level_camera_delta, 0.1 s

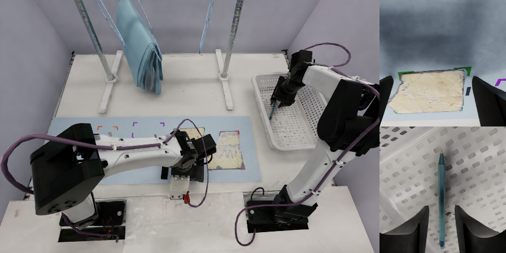R 397 654 444, 15 93 33, 91 -1 -41, 30. L -5 672 192, 0 100 3, -100 0 5, 90. Camera 692, 2 90 44, 100 -3 0

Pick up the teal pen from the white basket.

R500507502500500500501 L500500500500500500501
